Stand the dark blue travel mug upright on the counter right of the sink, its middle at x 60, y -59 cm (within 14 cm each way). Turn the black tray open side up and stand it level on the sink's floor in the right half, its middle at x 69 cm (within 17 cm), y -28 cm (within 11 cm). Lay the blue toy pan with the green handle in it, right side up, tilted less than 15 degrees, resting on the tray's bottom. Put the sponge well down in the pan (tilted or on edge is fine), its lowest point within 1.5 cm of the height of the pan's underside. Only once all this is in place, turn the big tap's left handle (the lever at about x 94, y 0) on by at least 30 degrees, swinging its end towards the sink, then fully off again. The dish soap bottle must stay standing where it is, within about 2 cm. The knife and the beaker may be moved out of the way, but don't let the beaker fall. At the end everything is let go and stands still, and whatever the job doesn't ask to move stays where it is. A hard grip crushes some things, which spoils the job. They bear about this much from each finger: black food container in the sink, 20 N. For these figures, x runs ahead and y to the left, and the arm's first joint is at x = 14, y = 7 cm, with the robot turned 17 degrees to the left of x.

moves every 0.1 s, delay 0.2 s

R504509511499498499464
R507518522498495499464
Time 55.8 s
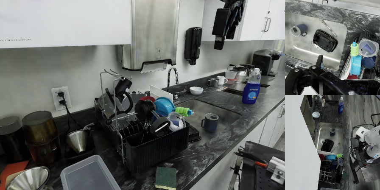C521 R559507368511595530433530432088e660453297

R514535544496490498467
R520550562495486497478
R525560572493484496488
R527565576493483495500
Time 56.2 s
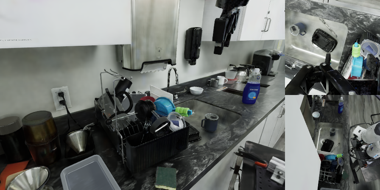C521 R561513377510595528438528427055e658452300

R527565576493482495500
R526564576493482495500
R525563575493482495500
R525563576493482495500
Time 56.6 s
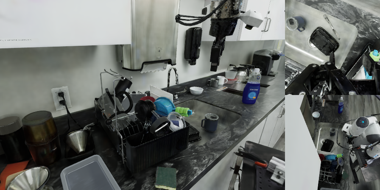C521 R569532399510597522452524415053e653447309

R525563577493482495500
R525562579494482494500
R524561582494482494500
R524560584494481494500
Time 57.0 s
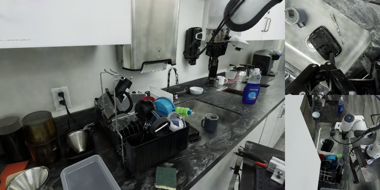C521 R577551419509598516469518407053e641443323

R524561585493482494500
R523563585493482494500
R522564586493482494500
R522565587493482494500
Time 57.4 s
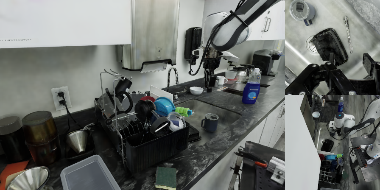C521 R586568441511599511487512402053e624443343

R521568584494483494500
R521570581494483495500
R519576571494485496500
R517580562495487497500
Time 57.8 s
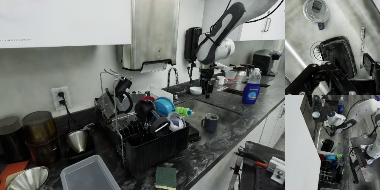C521 R593584460514599506502506400053e609452362

R515584548496491498500
R512585537498494500500
R508571525499496501500
R504556517
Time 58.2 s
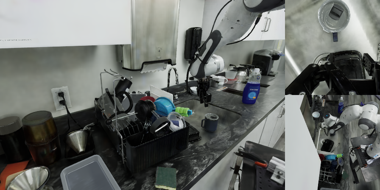C521 R600609476518598503515500401053e600470382

R500532512
R497513510
R496502508
R496497506
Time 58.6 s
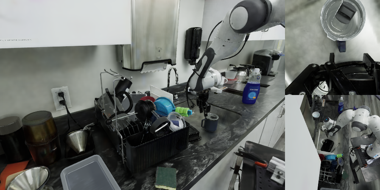C521 R602624479519598503517499401053e599480391

R497498503
R498499501
hold
hold
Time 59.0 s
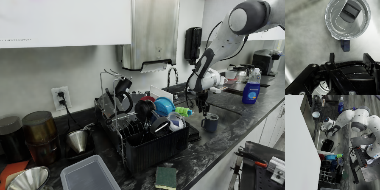C521 R602624480518598503517500401053e599481391

hold
hold
R499499499
hold
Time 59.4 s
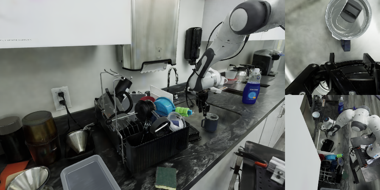C521 R602624481517599503517500401053e600481392

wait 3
R502506499500499500500
R503513498500498500500
R506527497500496500500
R509539497500495499500
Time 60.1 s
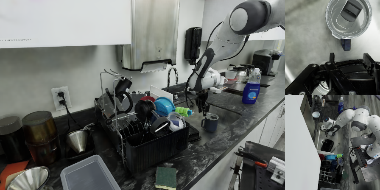C521 R601624481517599503518500402053e600482392

R510546497500496499500
R510547499
R507538502
R505529506
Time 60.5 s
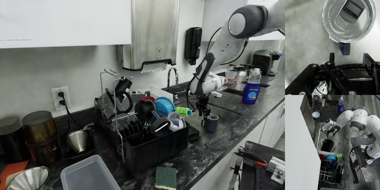C521 R603632479516599503521500402053e601485394

R503519507
R501512507
R501508506
R501507505
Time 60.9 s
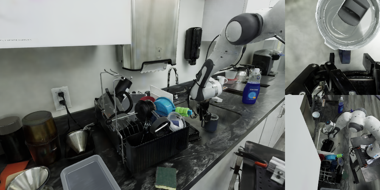C521 R604639479516599503521499402053e601490397

R501507504
R502507503
R502506502
R502503502
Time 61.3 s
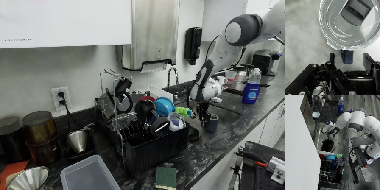C521 R604640479516599503521500402053e601491397

hold
hold
hold
hold
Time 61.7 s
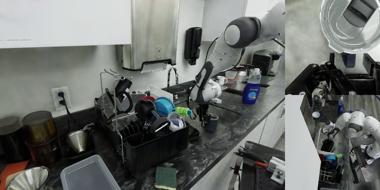C521 R605641480517598504522500403053e601493398

R499499498
R499499498
R500499498
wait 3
R500499498500501500460
R500499498500501500460
R500499498500500500460
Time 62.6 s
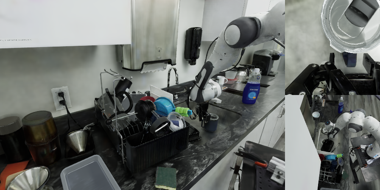C521 R605641480517598504522500403050e601493398

R500499498500500500461
R500499498500500500472
R500499498500500500482
R500499498500500500486
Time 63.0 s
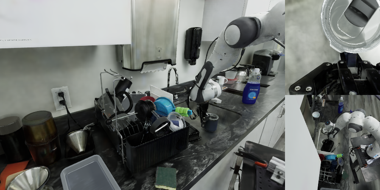C521 R605641480517598504522500402015e601493398

R500499498500500500486
R500499498500500500486
hold
hold
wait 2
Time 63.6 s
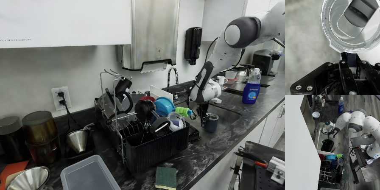C521 R605641480517598504522500402015e601493398

hold
hold
hold
hold
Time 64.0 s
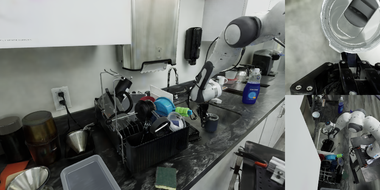C521 R605641480517598504522500402015e601492397

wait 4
R500492501
R500485501
R504464503
R507445503
R514425505
R520413505
R524408505
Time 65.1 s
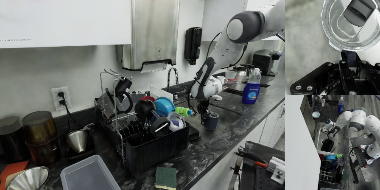C521 R605631481517598504522501402015e603485394

R525407504499499499490
R534416508
R543426514
R558451524499498499490
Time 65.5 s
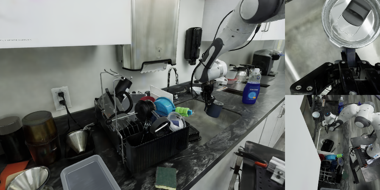C521 R612604484518598504520501402015e608471387

R570474533500497498490
R577493542500497497490
R579504548500497497490
R572514550500497497490
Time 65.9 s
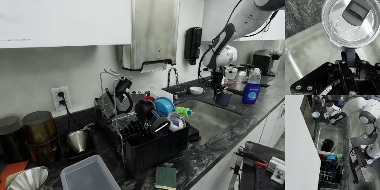C521 R630591489518598504520501402015e616466385

R565522551500497498490
R541530542500497499490
R521536533499497500490
R504532525500497500490
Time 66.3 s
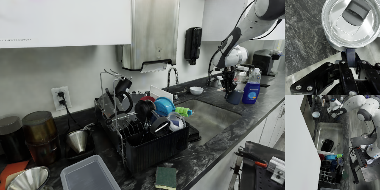C521 R653594497522598504519500402015e622472391

R495526522500497501490
R494517520501497501490
R498514517
R499514516
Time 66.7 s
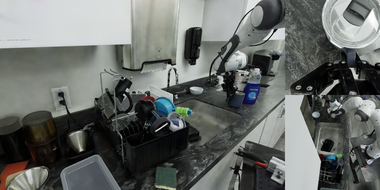C521 R654600500522597503520499402015e624478395

R500513515
R500513515
R500513515
R500513515
R500513514
R501512512
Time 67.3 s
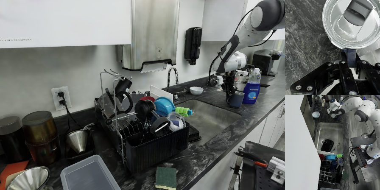C521 R653601501522597504521499402015e624479395

R503511510
R503510508
R504509507
R505507504
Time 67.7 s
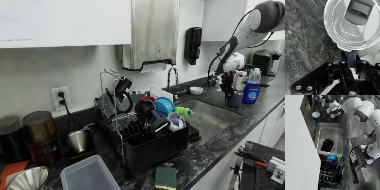C521 R653602503521598504521499402016e623481397

R505505502
R504502501
R502500500
hold
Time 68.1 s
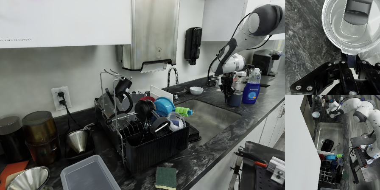C521 R654604504521598504522499402015e624483398

hold
hold
R500499500501500500538
R500499500501500500538
R500499500501500500536
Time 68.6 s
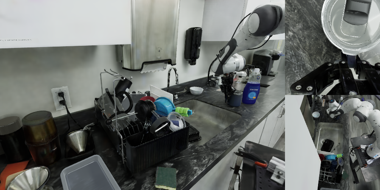C521 R654604504521598504522499402016e624483398

R497497498500500500527
R494494498499500500517
R493493498499500500507
R494493498
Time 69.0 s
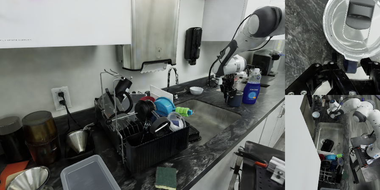C521 R655605504521598505522500402053e624484398

R495493497
R497495496
R500496495
R501498496
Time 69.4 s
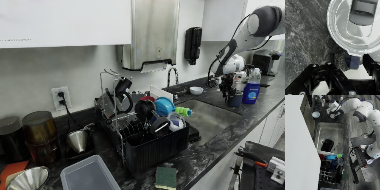C521 R654604505521598505523501403052e624483398

R501500496
R501501497
R501501498
R501501499
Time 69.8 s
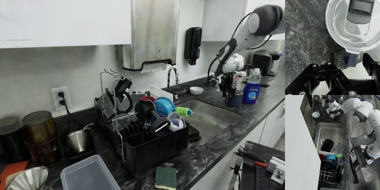C521 R653603504521598504522499403052e624483398

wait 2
R499491499
R497481499
R492462497
R488446495500501500500
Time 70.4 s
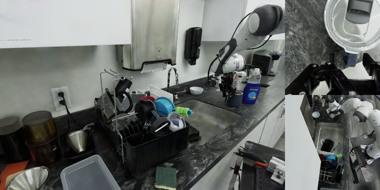C521 R653603504521598504522499402052e624481397

R477446482499510503500
R468453469498519506500
R463475459497527509500
R460495453497532511500
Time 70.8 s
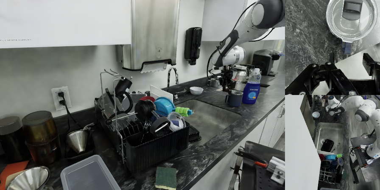C521 R649588502520598502514499401052e623475392

R460509452497535512500
R461515452497536512500
R461517454497536512500
R460516456497537512500
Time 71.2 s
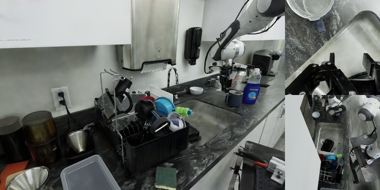C521 R637588488508599493481495402052e621468387

R457523463498537512500
R455532469499537512500
R457547483500533511500
R460560494500530509500
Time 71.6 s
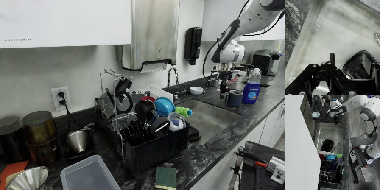C521 R624595475493599488447486416052e620466385

R464570506500526507500
R467578515501523506500
R470581521501521506500
R471582525501520506500
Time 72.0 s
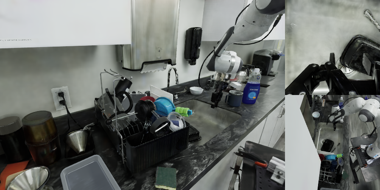C521 R612612470482598489428479434052e618471389

R477568527501517505500
R482555527501514504500
R490535526502510503500
R496519524503506503500
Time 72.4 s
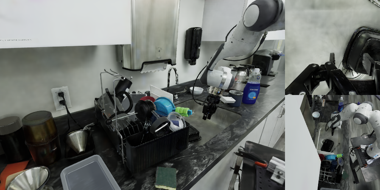C521 R604632471477597490419475447052e616482397

R499509521503504502500
R501504518503503502500
R501504516503503502500
R500505514503502502500
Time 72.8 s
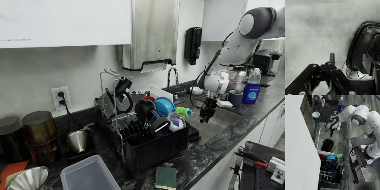C521 R602636474475597491417474450052e616487399

R500506511502502501500
R501506507
R500505504
R499502502
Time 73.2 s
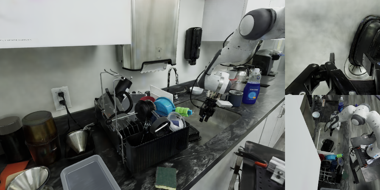C521 R602636477474596493417474451052e617488400

hold
hold
R501498499
R501498498
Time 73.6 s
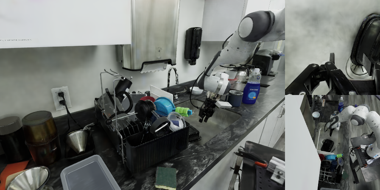C521 R602638478474596494416474452052e616490401

R501498498
R501498498
R501498498
R501498498
R501498498
R499506498
R496513498
R491528497
R487542497500499500500
R480542496
R474537497
R470524497502500501500
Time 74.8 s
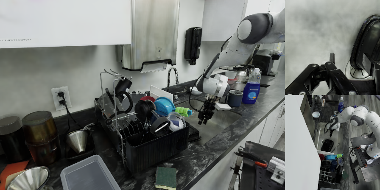C521 R600644475474596493417474451052e616493402

R468513497503500501500
R467506497504500501500
R468503495504500501500
R472503502505498502500
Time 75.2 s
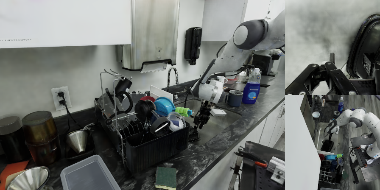C521 R591649474473596495417474450052e613498403

R476504509506496503500
R479504517507494504500
R478505521507493505500
R477507524507493506500
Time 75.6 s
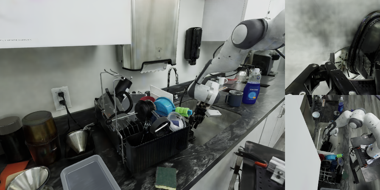C521 R583649476471596500420476446052e612498403

R477508525507494507500
R479509523506495506500
R480510522506495506500
R483510514504497504500
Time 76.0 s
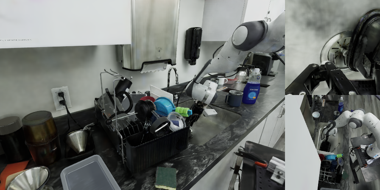C521 R577648482466594504425476439052e613501404

R485509507503498503500
R488508501
R489508498
R490508497
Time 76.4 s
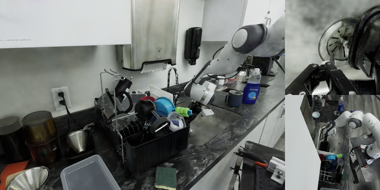C521 R575649485463593507427476436052e614504405

R491508496
R492508495
R492508495
R492508495
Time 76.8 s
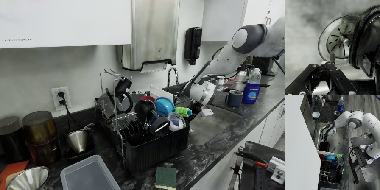C521 R574649486463593508427477435052e614504405

R492508495
R493508495
R493507495
R493506494
R493505494
R493505494
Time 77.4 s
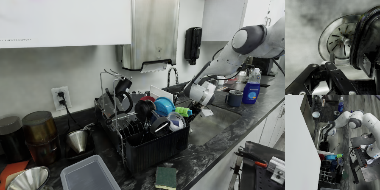C521 R574649486463592508427477435052e615505405

R493504494
R493504494
R493504494
R493504494
R493504494
R493504494
R493504494
R493496495494498505500
R494489496490496508500
R492481494488495510500
R490474493488495510500
R489469491488495509500
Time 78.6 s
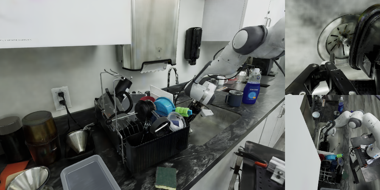C521 R573648486459591504429471436052e616505405

R487465489488495508500
R485461485487494508500
R483458482485495507500
R480458478484495507500
